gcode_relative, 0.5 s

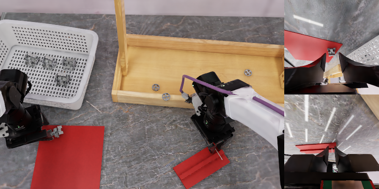R 255 -199 21, 0 -1 -100, 47 -88 1, 21. L 278 288 41, -1 0 -100, 93 37 -1, 45. Camera -23 -3 841, 47 2 -88, 3 -100 0

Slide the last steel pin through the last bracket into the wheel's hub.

T1 G91 G1 X0.0 Y0.0 Z0.0 A0.0 B0.0 C0.0 S0.0
T2 G91 G1 X0.3 Y-0.8 Z5.0 A1.5 B-3.3 C-11.6 S45.9
